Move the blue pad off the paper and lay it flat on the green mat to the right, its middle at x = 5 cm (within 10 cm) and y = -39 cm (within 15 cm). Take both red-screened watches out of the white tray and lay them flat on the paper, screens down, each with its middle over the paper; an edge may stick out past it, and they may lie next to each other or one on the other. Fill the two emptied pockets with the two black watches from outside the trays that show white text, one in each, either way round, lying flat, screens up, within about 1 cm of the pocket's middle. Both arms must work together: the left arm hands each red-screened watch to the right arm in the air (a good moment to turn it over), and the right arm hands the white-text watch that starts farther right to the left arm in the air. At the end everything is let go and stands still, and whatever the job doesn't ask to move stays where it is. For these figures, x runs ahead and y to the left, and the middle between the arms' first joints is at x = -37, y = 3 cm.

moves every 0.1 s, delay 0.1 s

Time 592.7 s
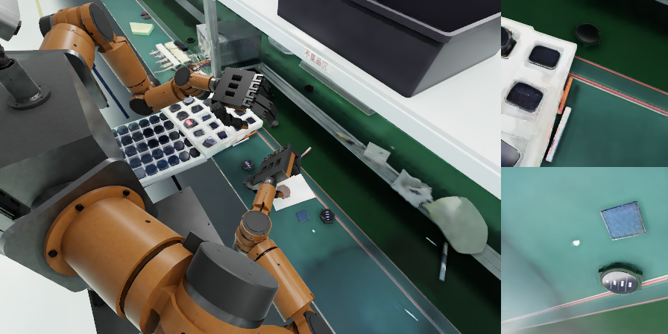C553 R533689374550584480435521427076e534660257 L505656417531594510594468509076e385669464

L490556489513497509500e486502479
L488552490513498508500e487501480
L487546490513498507500e488500482
L487538491512499506500e490499484
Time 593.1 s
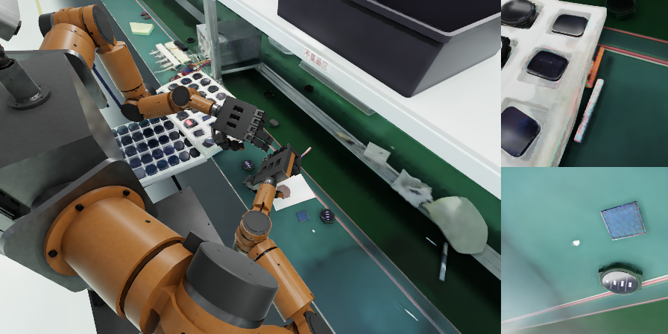C553 R533689374550584480435521427076e534660257 L500680413518593531597478508076e379670456

L488529493509500505500e492499487
L491522495506500504500e493499490
L495512497504500502500e496500494
L498504499e498500498
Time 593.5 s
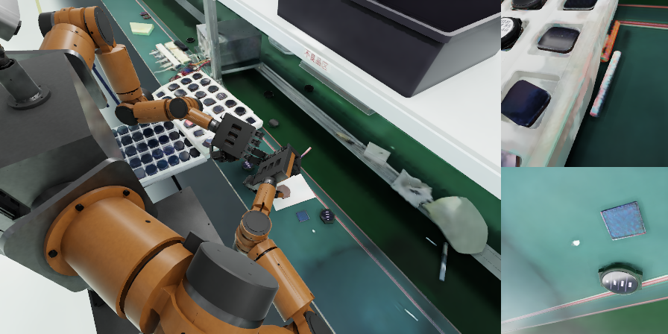C553 R533689374550584480435521427076e534660257 L496692410512590543599484506076e376670450

hold
hold
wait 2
L500505500
L500510500
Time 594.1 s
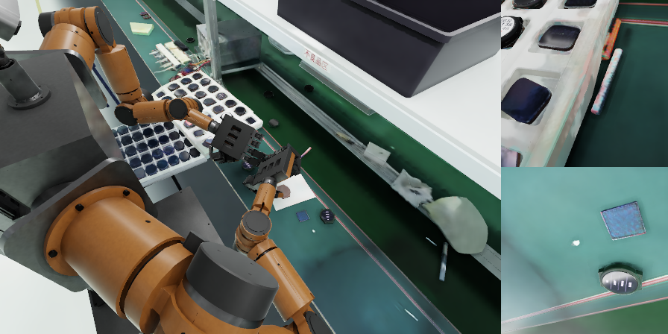C553 R533689374550584480435521427076e534660257 L496693410511589544599485506076e376670450

L499511500
L500511500e505503519
L500509500e507502520
L501505502
